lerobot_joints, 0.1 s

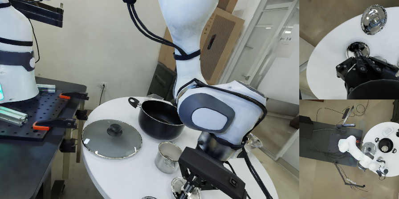R joints -36 51 11 -103 -14 152 -61, 570 -254 37, -1 4 -100, -71 71 3, 2. Camera 278 -511 411, 30 88 -37, 94 -20 28
{"j1.pos": -35.6, "j2.pos": 51.0, "j3.pos": 10.6, "j4.pos": -102.7, "j5.pos": -14.5, "j6.pos": 151.6, "j7.pos": -61.0, "grip.pos": 2}

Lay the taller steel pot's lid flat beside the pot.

{"j1.pos": -33.9, "j2.pos": 54.0, "j3.pos": 9.0, "j4.pos": -100.1, "j5.pos": -15.7, "j6.pos": 153.2, "j7.pos": -60.1, "grip.pos": 0}
